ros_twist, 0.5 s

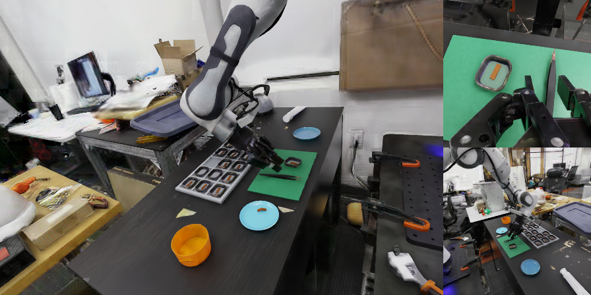R 450 -16 45, -71 -12 -69, -17 99 1, 34. Camera 225 530 450, 54 -70 -47, -84 -50 -22

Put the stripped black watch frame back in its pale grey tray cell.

twist: {linear: {x: -0.005, y: -0.078, z: 0.002}, angular: {x: 0.55, y: -0.72, z: 1.30}}
gripper: {position: 0.066}
